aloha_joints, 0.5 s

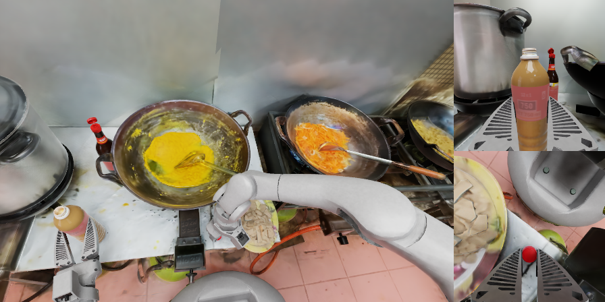R joints 36 -1 -125 -65 -36 49 34, 436 33 18, 0 0 -100, -59 81 0, 28. L joints 84 3 -21 -102 -15 -16 -6, 473 472 161, 96 26 -5, 26 -97 0, 66. Camera 239 154 885, 55 -20 -81, -14 -98 14
[1.473, 0.057, -0.363, -1.781, -0.259, -0.285, -0.105, 0.55, 0.626, -0.011, -2.173, -1.126, -0.629, 0.861, 0.592, 0.23]

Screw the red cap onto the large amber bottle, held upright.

[1.683, 0.016, -0.384, -2.101, -0.293, -0.176, -0.073, 0.21, 0.740, -0.103, -2.154, -1.322, -0.594, 0.866, 0.634, 0.00]
